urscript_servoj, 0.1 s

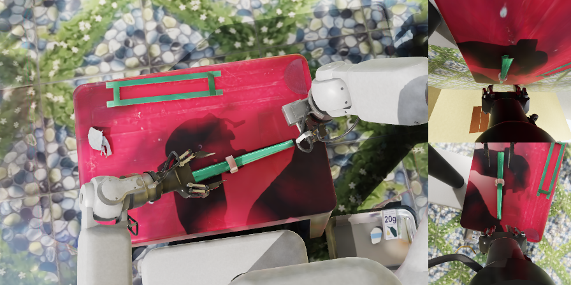R joints 42 59 -125 92 44 -13 -28, 424 -223 77, -1 6 -100, 97 26 0, 39. L joints 69 -81 -26 -92 -161 -3 -71, 366 -7 71, 21 -84 -50, 97 25 -1, 69. Camera 120 35 1357, 23 -3 -97, -14 -99 0
servoj([0.7366, 1.0371, -2.1815, 1.6138, 0.7715, -0.2262, -0.4855]) # right
rq_move(142) # right
servoj([1.1979, -1.4210, -0.4529, -1.6003, -2.8018, -0.0561, -1.2414]) # left
rq_move(54) # left

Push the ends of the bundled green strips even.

servoj([0.7691, 1.0163, -2.1805, 1.6371, 0.7628, -0.2290, -0.5077]) # right
rq_move(138) # right
servoj([1.2160, -1.3963, -0.4815, -1.6511, -2.8236, -0.0701, -1.2672]) # left
rq_move(51) # left
